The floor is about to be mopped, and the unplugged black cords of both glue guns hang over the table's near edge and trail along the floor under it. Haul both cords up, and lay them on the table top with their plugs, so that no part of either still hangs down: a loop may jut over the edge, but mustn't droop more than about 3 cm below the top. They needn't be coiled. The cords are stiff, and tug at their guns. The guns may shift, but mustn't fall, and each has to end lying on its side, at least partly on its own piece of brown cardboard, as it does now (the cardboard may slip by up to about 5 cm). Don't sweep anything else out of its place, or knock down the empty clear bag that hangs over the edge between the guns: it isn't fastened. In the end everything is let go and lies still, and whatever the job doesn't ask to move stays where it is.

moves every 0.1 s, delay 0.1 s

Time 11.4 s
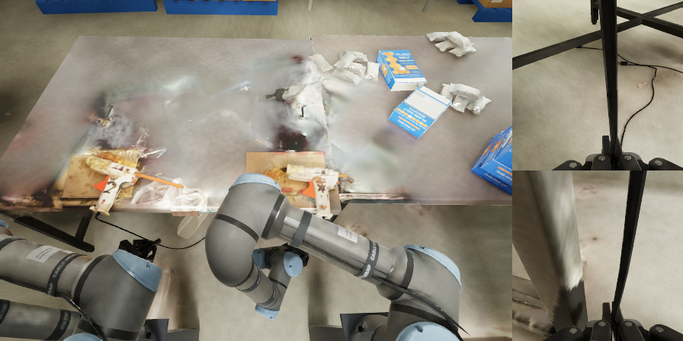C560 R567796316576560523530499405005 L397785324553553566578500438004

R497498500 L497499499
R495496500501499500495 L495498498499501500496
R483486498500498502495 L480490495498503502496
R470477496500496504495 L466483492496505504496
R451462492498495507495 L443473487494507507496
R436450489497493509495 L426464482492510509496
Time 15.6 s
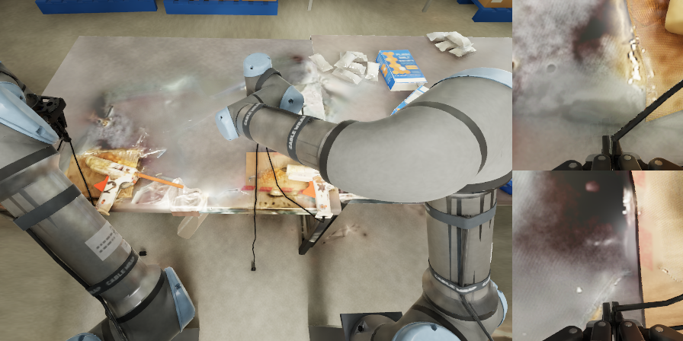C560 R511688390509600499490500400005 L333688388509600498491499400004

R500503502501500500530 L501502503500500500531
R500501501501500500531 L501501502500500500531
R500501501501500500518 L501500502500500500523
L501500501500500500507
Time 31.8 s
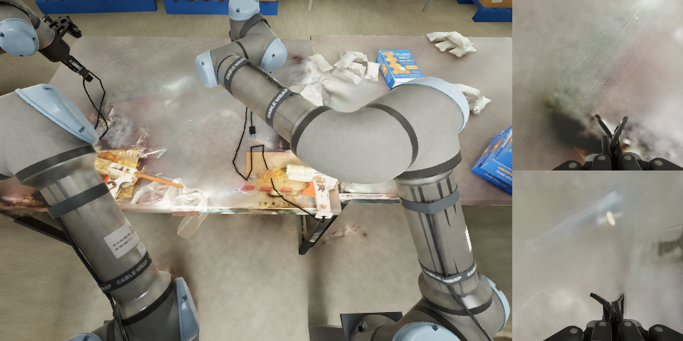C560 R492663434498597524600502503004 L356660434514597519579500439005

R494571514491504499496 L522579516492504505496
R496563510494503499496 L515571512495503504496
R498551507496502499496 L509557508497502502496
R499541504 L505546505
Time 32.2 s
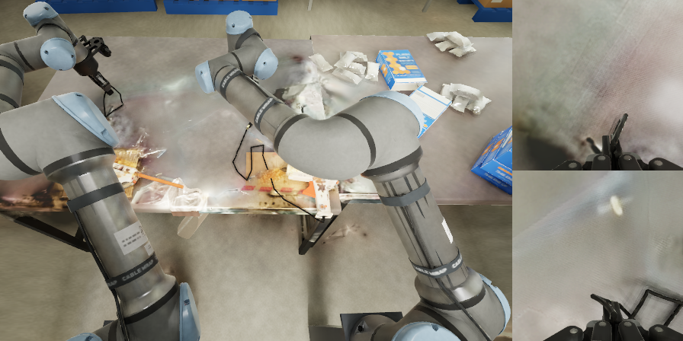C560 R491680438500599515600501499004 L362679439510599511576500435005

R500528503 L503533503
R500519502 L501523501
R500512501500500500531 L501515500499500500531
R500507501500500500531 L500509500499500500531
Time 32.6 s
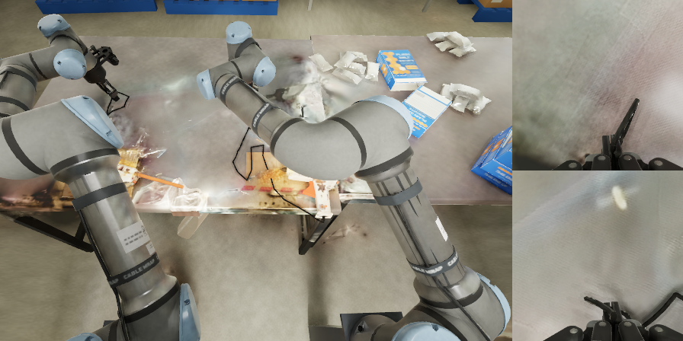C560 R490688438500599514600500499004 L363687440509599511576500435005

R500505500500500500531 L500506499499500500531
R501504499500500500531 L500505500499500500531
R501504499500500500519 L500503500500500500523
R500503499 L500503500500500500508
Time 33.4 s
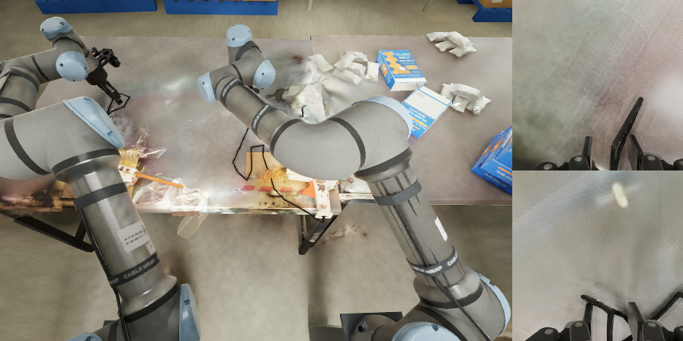C560 R491690438500599514600500499035 L363689440509599510576500435035

R500498500
R500498501
R500498501
hold
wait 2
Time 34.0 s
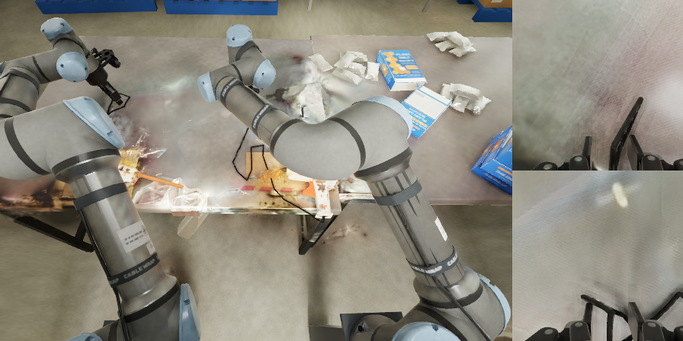C560 R490690438500599514600500499035 L363689440509599510576500435035

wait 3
R500499499 L500496500
R500497498 L500494499
R500486495499500499508 L500483497500500499508
R500474493499500499508 L500472494500500499508
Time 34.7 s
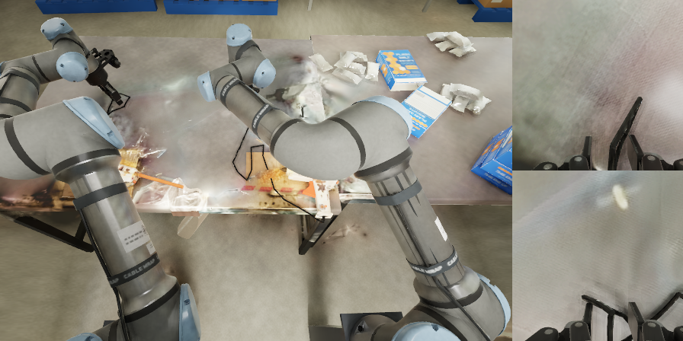C560 R490689439500599514600500499035 L363689440509599510576500435035

R500455487499500500521 L500454489500500500520
R499438482500500500521 L498439484500499500520
R503428471500501500524 L497429473500498500526
R508424460499503500523 L496425463500497500522
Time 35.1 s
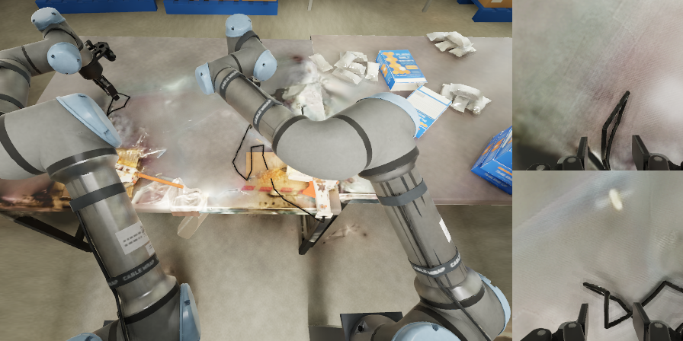C560 R491679436500599514600500499049 L363679438510599510576499435047

R516427444498506500517 L493427447499494501521
R524430431498508500515 L490430434498492501515
R530435419497511500511 L487434421498489502513
R535439410497512501509 L485438411497488502509
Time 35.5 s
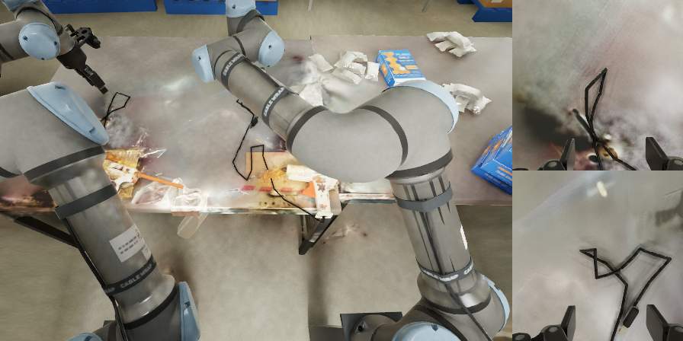C560 R494661425501599512600500494068 L362662426509599510579499438067

R537442405497513501508 L484441406497487502510
R539444402497514501508 L484442403497486502508
R539445401497514501508 L484443401497486502510
R540445400496514501507 L484443400497485502508
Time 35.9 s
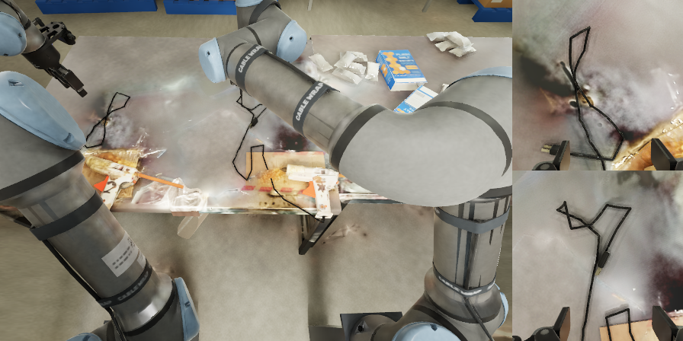C560 R503647403501600510599500484076 L358647405506599508585499447076

R540447402496514500508 L485445402497486502509
R539448404496513500507 L485447404497486502507
R534455416497512500506 L487454416497488502507
R529461427497510500505 L488460427498489501505
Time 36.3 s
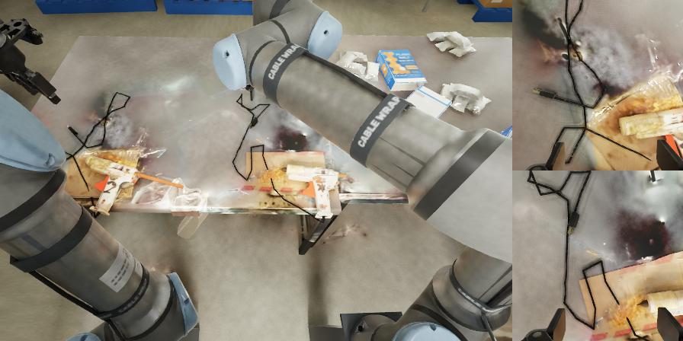C560 R512633380502600507596500472084 L354633381504600506590499457084

R521472447498507500500 L492471447498492501500
R515482463499505500500 L494480463499494501500
R509490478 L496488478499497500500
R505495487 L498494487
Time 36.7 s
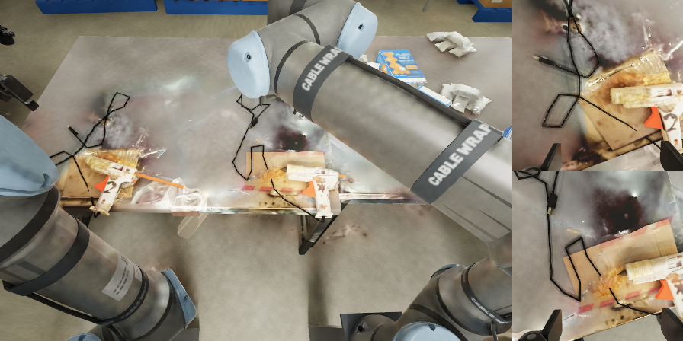C560 R518625366502600505594500466088 L352625367502600505593500464088

R502498493 L499497493
R501500496 L499499496
R500500497 L499500498
hold
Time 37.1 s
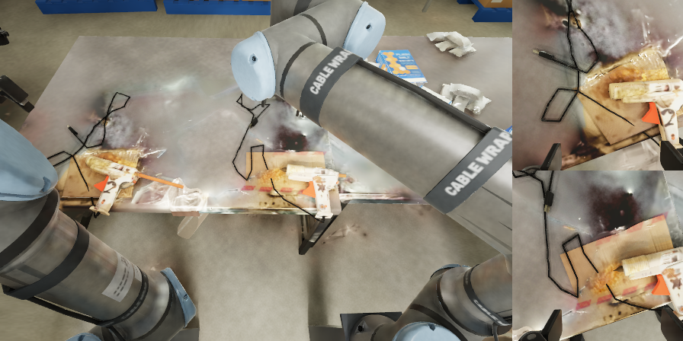C560 R519624363502600505594500465088 L351624365503600505594499465088

hold
hold
hold
hold
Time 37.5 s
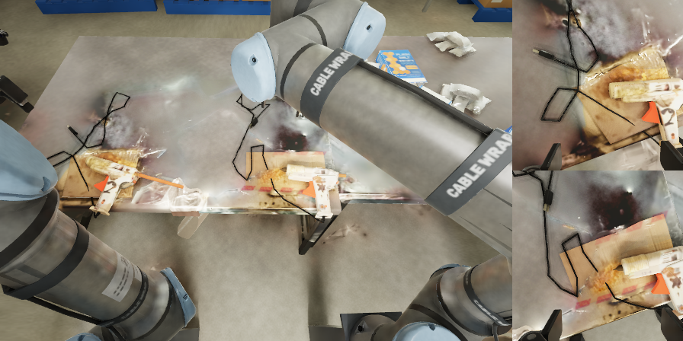C560 R519624363502600505594500465088 L351624365503600505594499465088

hold
hold
hold
hold
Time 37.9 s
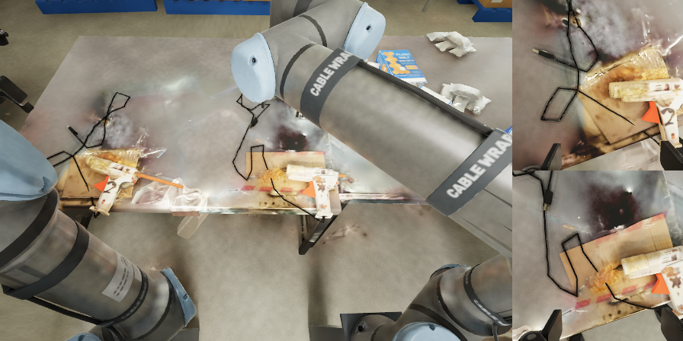C560 R519624363502600505594500465088 L351624365503600505594499465088

hold
hold
hold
hold
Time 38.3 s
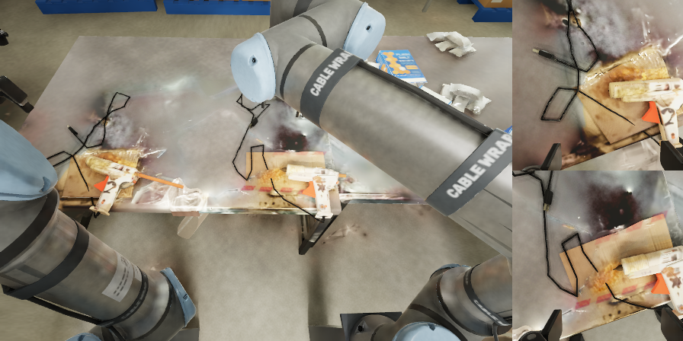C560 R519624363502600505594500465088 L351624365503600505594499465088

hold
hold
hold
hold
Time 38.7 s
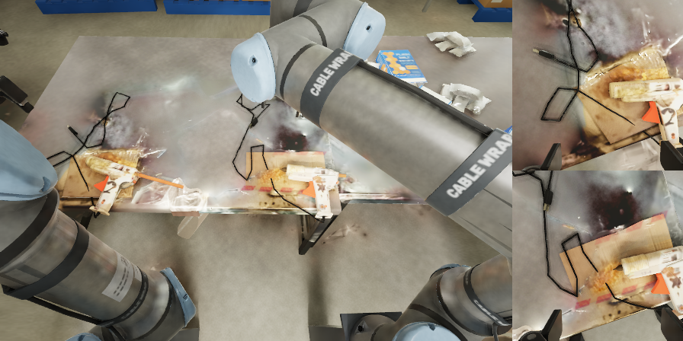C560 R519624363502600505594500465088 L351624365503600505594499465088

done
